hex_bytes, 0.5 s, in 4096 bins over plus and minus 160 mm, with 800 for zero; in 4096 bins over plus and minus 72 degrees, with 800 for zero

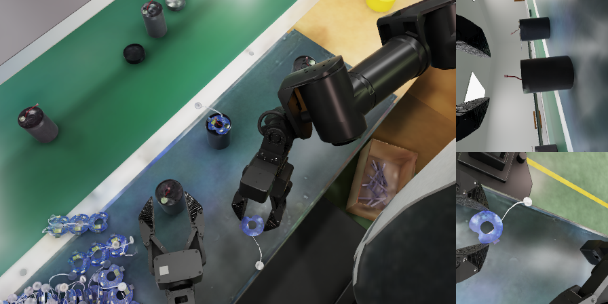R 55 753 159, -17 86 -48, -90 6 42, 49. L -114 658 186, -21 14 97, -97 -12 -19, 59. Camera 792, 0 92 39, 100 0 0

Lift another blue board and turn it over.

666944440A2CA2ABB48A48008008008008008005A0
